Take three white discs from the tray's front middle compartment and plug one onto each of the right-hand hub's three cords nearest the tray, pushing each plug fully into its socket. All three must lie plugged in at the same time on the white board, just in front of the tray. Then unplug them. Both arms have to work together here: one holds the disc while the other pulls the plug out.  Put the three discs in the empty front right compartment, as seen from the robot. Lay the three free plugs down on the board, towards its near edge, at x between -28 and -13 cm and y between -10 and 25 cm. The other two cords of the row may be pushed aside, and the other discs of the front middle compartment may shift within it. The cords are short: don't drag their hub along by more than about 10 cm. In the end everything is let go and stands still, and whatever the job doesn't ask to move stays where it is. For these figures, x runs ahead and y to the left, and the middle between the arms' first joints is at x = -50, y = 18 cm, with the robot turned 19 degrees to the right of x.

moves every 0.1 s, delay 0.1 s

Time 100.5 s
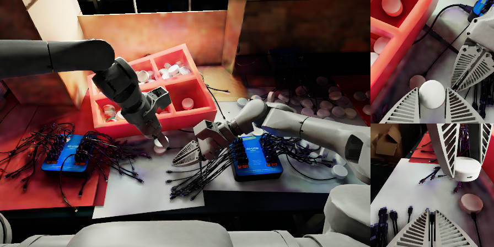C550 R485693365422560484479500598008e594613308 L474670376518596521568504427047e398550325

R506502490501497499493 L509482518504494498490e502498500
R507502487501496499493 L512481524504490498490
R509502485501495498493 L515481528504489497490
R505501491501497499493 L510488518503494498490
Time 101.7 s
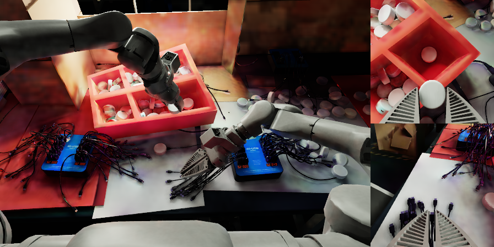C550 R493693353427563475467499595008e599611304 L486657404515591539589505455047e410548331

R506503489501497499493 L511502520501495498490
R507502487500496499493 L513503529502492498490
R508502484500496498493 L517503533503491497490
R506502490501497499493 L511503519502495498490
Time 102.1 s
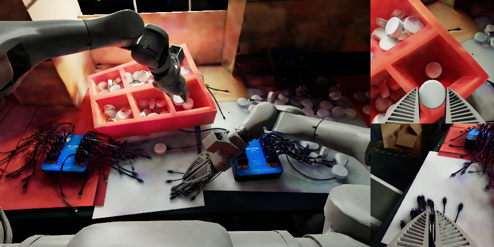C550 R495693348429564472464500593008e601610303 L490657415513589543593504464047e418550334

R506504491501497499493 L510511517501497499490
R507506488501496499493 L512519523501496499490e528511506
R506505489500497499493 L512519520501497499490e526511505
R504508493 L510524514
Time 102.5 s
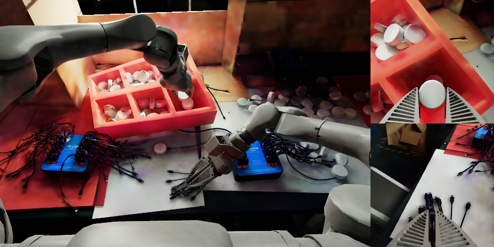C550 R498694345431566471460499592008e602610302 L494662424512588545595503470047e426554336

R502511495 L508532512
R501511495 L506528507
R500508496 L505517504
R500507497 L503512504
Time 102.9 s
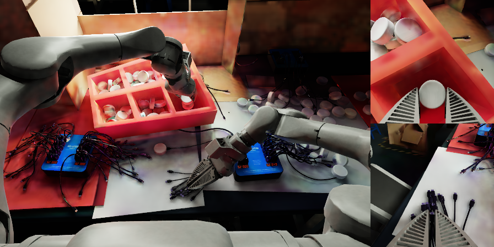C550 R498696344431566470460500592008e602610301 L497671428512588546595503470047e433559338

R500506497 L501510503
R500506497 L501508501
R501505497500499500514 L500505501500500500514
R501504497500499500508 L500503501500500500513
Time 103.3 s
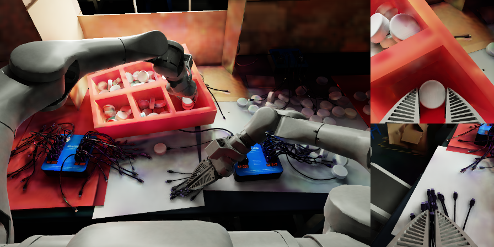C550 R498697344431566470460500592009e602611301 L497674429512588545595502470048e435561338

R500503496500499500506 L500502501500500500509
R500503496 L500502500
R500502497 L499502499
R500502498 L500502499
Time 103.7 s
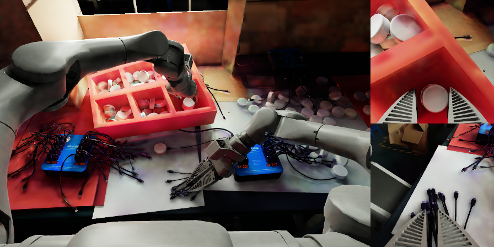C550 R498698344431566470459500591016e601611301 L497674429512588546596502471057e435561338

R500495499 L496488495
R500488500 L493474490
R501484502 L492465490e472485497
R498486512500503500506 L490468485500502500500e470485495
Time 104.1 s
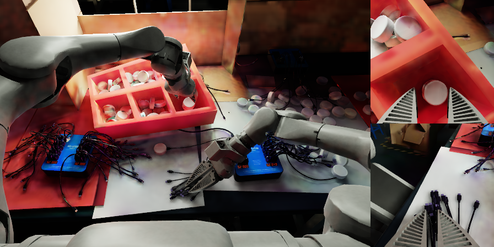C550 R498696342432566469458500591016e602610301 L496668426512588545595502470057e431558337

R495489520500504501506 L485476477499504501500
R494492519500504501500 L486479480499504502500
R494495521500504501500 L486487477498507502500
R493497524500505501500 L485493471497511503500
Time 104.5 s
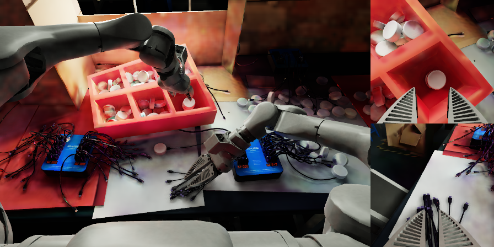C550 R497693347430565471462500592021e601610303 L492659418513589543593503464057e420552335

R492498524500505502500 L485496472497511503500
R492498523500505502500 L484498472497511503500
R492498523500505502500 L483501469497512503500
R492498521500504502500 L484501470497511503500
